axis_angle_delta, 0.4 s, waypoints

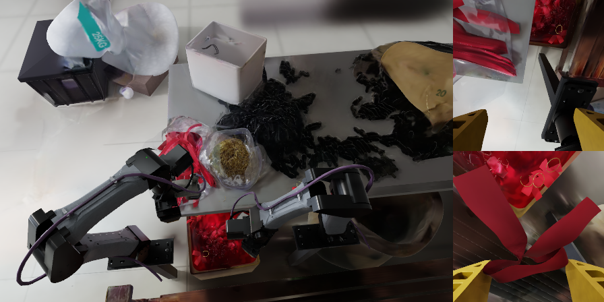R 12 -86 -37, -1 -6 -100, 71 -70 4, 65. L 115 189 141, 0 1 -100, -98 -18 0, 77. Camera -186 32 915, 52 -4 -85, -9 -100 -1

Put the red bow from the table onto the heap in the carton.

right position: 0.1 1.3 -10.7; rotation: 0.09 0.00 1.00 22.6; gripper: 6.0
left position: 0.0 0.0 0.0; gripper: 7.8
